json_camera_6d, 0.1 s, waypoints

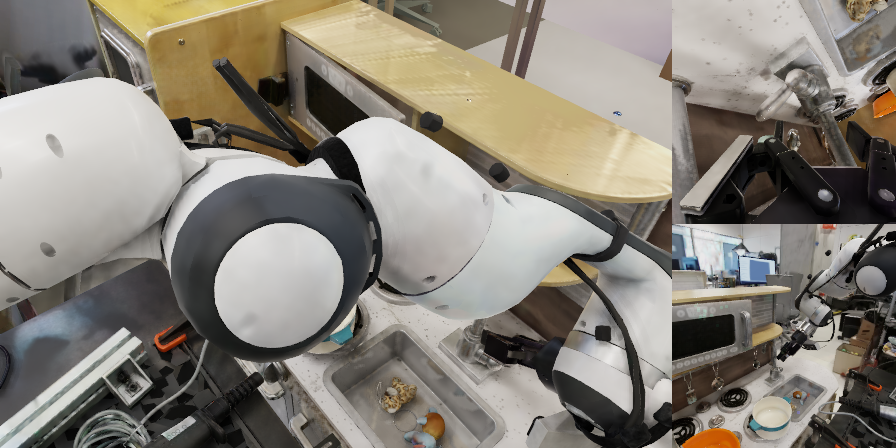R 255 176 799, -32 -5 95, -93 -18 -33, 64. Camera 777, 0 -72 -69
{"arm": {"position": [0.255, 0.176, 0.799], "rotation": [-0.189, 0.982, -0.008, -0.928, -0.182, -0.326], "gripper": 0.064}}

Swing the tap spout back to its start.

{"arm": {"position": [0.249, 0.160, 0.784], "rotation": [0.058, 0.992, 0.114, -0.938, 0.094, -0.335], "gripper": 0.064}}
